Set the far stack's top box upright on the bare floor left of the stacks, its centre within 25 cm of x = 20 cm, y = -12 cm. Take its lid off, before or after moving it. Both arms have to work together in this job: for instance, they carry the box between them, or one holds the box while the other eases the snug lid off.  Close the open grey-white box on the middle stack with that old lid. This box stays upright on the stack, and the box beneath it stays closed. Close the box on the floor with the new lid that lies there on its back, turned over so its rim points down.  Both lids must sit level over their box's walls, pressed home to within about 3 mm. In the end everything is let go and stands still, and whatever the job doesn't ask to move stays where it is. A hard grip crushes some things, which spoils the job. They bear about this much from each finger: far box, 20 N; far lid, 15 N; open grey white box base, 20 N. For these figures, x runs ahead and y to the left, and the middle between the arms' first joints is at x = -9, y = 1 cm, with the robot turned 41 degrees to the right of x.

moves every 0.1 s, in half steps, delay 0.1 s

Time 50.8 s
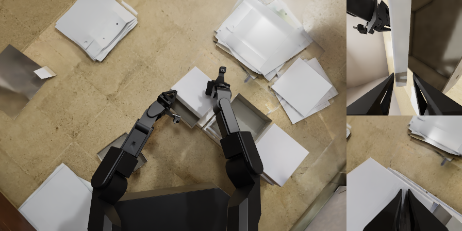C582 R556799331495588548599511488013e580733239 L508787317558544568473590465041e442736223

hold
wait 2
L500500502502500500495
L502498502504500499495
L502500500502500498494
hold
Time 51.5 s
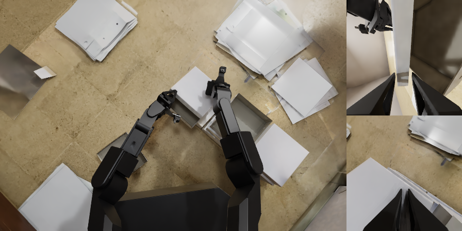C582 R556799331495588548599511488013e580733239 L508786318559542569473591467036e443736223

L502502498498500500494
L502504498498500500494
L502500500500500498494
L500500500500500500494
L498502500500500500494
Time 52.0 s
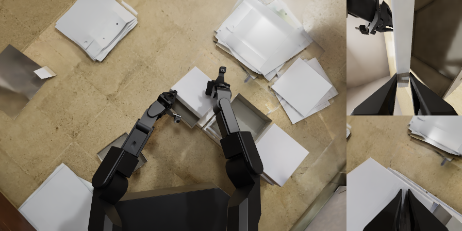C582 R556799331495588548599511488013e580733239 L508786318559542569473591467025e443736223

hold
hold
hold
L498502500500500500507
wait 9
R500488500
R500476500
R494450501502494500500
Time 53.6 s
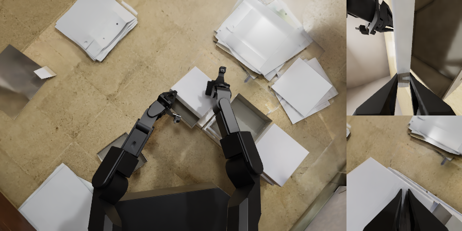C582 R555798331495588547599512488013e581733238 L508786318559542569473591467024e443736223

R504434501502490498500
R514422500507486497500
R511418496507480497500
R507414493507476497500
R504438499507484497500
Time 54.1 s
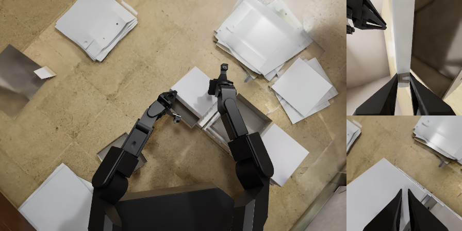C582 R555784329490589545599512499013e590730236 L508786318559542569473591467023e443736223

R514442490507482497540
R519444471503472496540
R533446471505476497540
R544458464505476495540
R534468451503468496540
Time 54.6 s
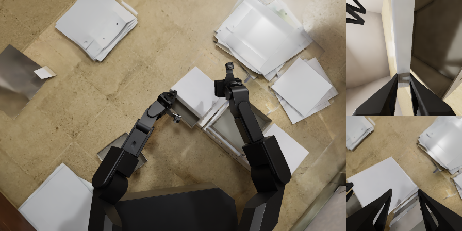C582 R560769325482587546598510519066e603725232 L508786318559542569473591467023e443736223

R531478456503476496526
R541482456503478496511
R537480447501470496500
R541480458501478496500
R547478461503480496500 L502496500502500498500
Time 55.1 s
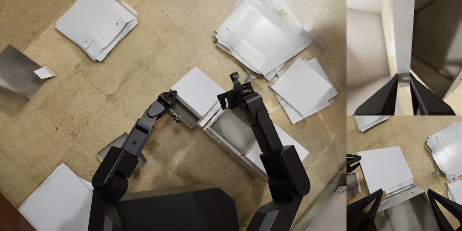C582 R567764313473587541590507544099e616721224 L508786318559542569473591467023e443736223

R540476452503472496500e545486456 L500492500505500497500
R539484455503478496500e538490461 L502492498
R543480458502480498500 L507490497505500495500
R540478450500472498500 L505488497507500493500
R541480460503480496500 L503494492505500493500
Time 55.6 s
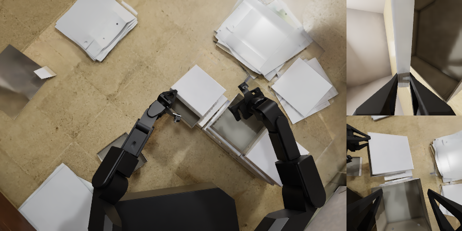C582 R575758302465587534576506564099e626716215 L509784319560538570475592471023e443736223

R549480459503480496500 L502498490505502491500
R541480448501470496500 L504494490508502489500e491510493
R543484460501480494500 L501496492507500491500
R544482462501482496500 L499498492507500493500
R537482457500476498500 L500502490507500493500
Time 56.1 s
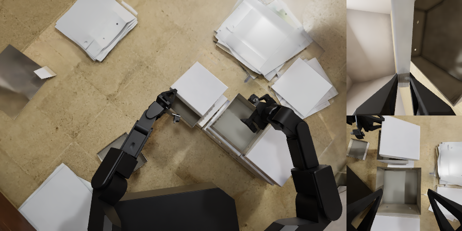C582 R584753291460587527560503580099e633709208 L508781319562529573482596478023e442738222

R546484463503482496500 L500504488505500493500
R534490479501492496500 L500506490
R527494484498494498500 L497504493503500494500
R521494481500490500500 L499498494505500493500
R527492484500492498500 L499502494
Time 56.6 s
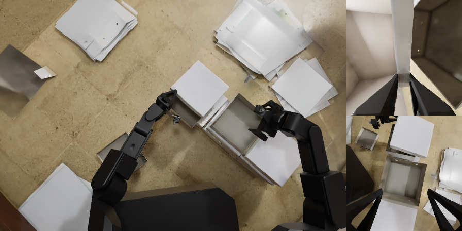C582 R589749283457588521545501589099e637705203 L509780318563522574486598483023e442740221

R528492486501496496500 L499508492501500496500
R522494489500496498500 L499504494
R518492489500496498500 L497506495501500496500
R520492491500498498500 L497506495
R520492491500496498500 L497510495499498496500
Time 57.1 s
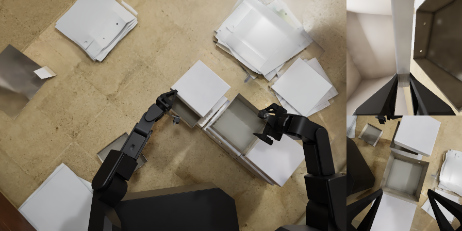C582 R592748279456588518539500592099e638703201 L509779318564518574488598486023e442740220

R517492493500496498500 L499504496
R514494498
R512496500
R510498502 L500496500
R510498502
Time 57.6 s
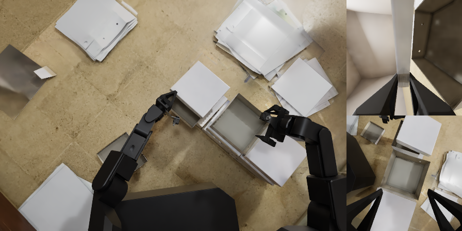C582 R594747278456588517536500593099e638702200 L509780317564518575489598485023e442741220

R510498502
R508498501
R506498501
R504498501
hold
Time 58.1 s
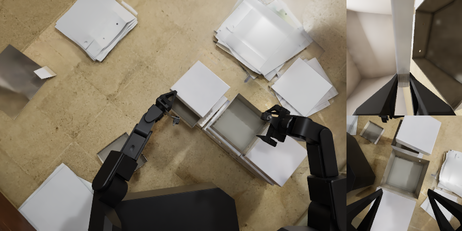C582 R594747278456588517537500593099e639702200 L509780317564518575489598485023e441741220

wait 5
L499480494504500501500
L496462489
L501446482506504503500
L509438481508504501500
L519432479510506502500
L518434478510506502500
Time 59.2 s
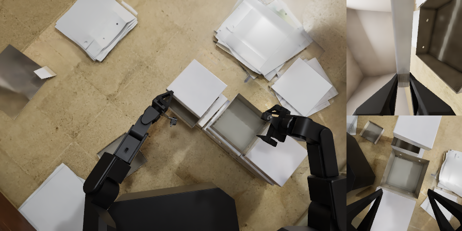C582 R595747278456588518537500593099e639702200 L505773315562518577488598487023e433741217

L511434479510506502500
L507434483508504503500
L510452489508504501500
L515464496508506499500
L514478502
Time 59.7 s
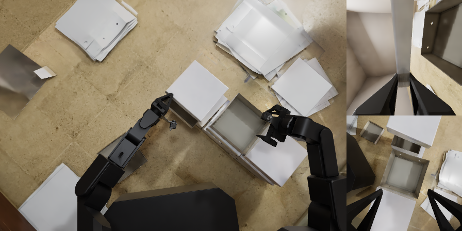C582 R595747278456588518537500593099e639702200 L504765311562517577486599490023e426740215

L512480502
L512478504
L512478504
L510480504
L506486501
L504496499
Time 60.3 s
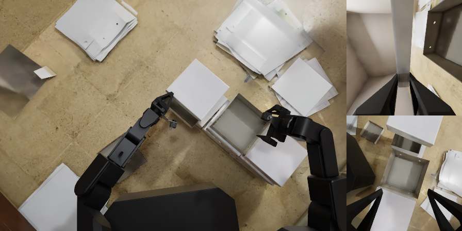C582 R595747278456588518537500593099e639702200 L505762311562515577486599491023e426739216

hold
hold
hold
L515500496e506500503
L553500482e523500510
L603500461e544500517
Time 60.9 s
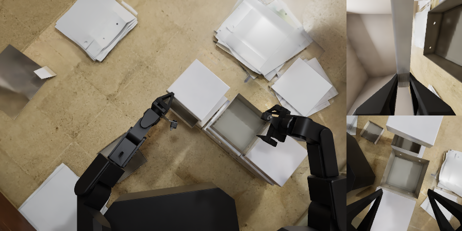C582 R595747278456588518537500593099e639702200 L506763311561516577485599492023e428739217

L658494431501506496500e569502525
L684492407503508494500e583502527
L679494390503508496500e585498523
L659498387500508500500e582496519
L632494391500508500500e573494515
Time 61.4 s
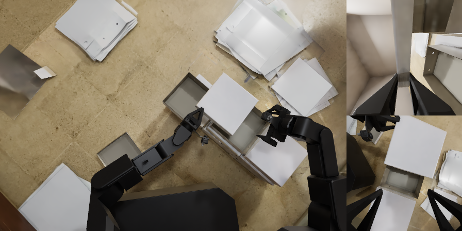C582 R595747278456588518537500593099e639702200 L540764293560515578486599492023e443739221

L599492410e559494511
L560496440e538496506
L524498477e516498502
L504498499
L499498504
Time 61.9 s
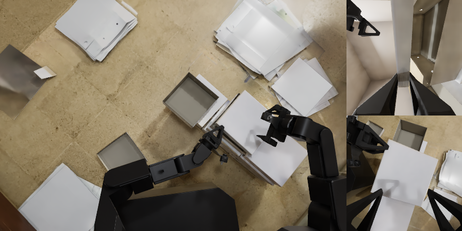C582 R595747278456588518537500593099e639702200 L558763277563514576485599493023e454738223

hold
hold
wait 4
L500506502
L501510504
L502514502
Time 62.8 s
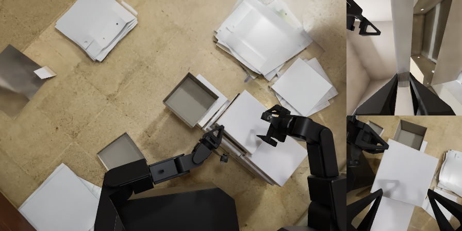C582 R595747278456588518537500593099e639702200 L558763277563514576487599493023e454738223

L499522504
L498522502
L498522500
L498516498
L498516498
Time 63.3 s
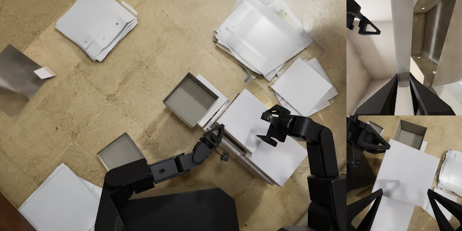C582 R595747278456588518537500593099e639702200 L558763279563513577487599494023e454738223

L498516498
L499516496
L498512498
L501510496
L501510496
L501506496
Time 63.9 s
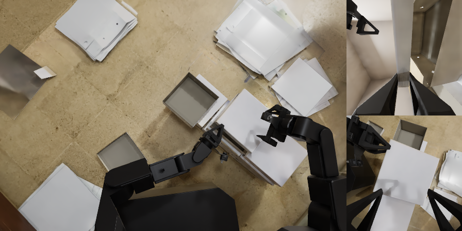C582 R595747278456588518537500593099e639702200 L558764279563514577486599493023e454739223

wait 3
L500500498
hold
L501500496
L501500494
L501504494
L501510496
L500516498
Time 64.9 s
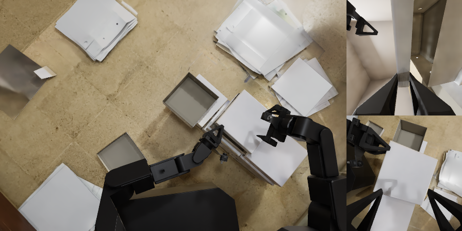C582 R595747278456588518537500593099e639702200 L558765278563514577486599493023e455739223

L498518500
L498520502
L500518502
L500512502
L500504500
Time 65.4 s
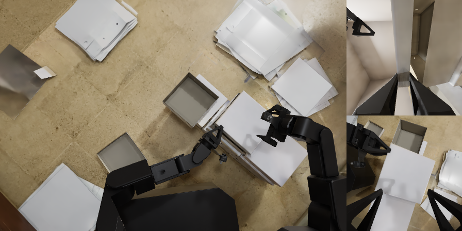C582 R595747278456588518537500593099e639702200 L558769278563514576486599493023e455741222

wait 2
L496500501500498500500
L494500501
L492500501500496500500
L490498500
L494500499
